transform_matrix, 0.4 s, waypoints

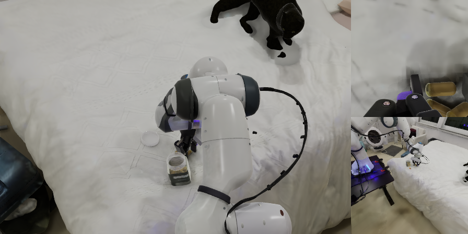R 623 -200 16, 0 0 -100, -40 92 0, 42. Camera -607 420 1454, 67 -31 -68, -42 -91 0
matrix: -0.918 -0.396 0.003 0.623 -0.396 0.918 0.000 -0.200 -0.003 -0.001 -1.000 0.016; gripper: 0.042

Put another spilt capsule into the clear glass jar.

matrix: -0.921 -0.390 -0.004 0.621 -0.390 0.921 0.005 -0.201 0.002 0.006 -1.000 0.016; gripper: 0.002
